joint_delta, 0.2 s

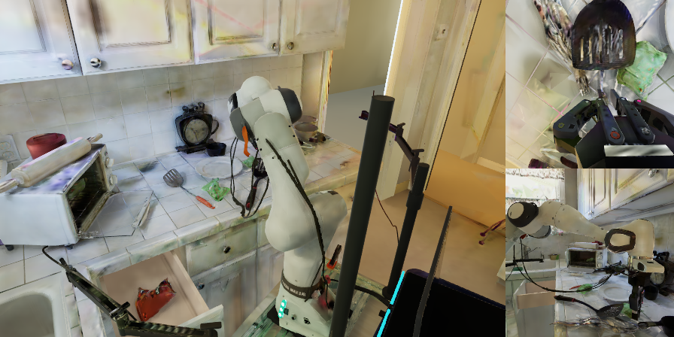R joints -15 37 -37 -84 14 111 19, 485 -491 40, -14 -5 -99, 92 35 -15, 20. Camera -324 661 721, 54 -70 -47, -79 -61 0

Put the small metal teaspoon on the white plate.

R505498497477497520502499
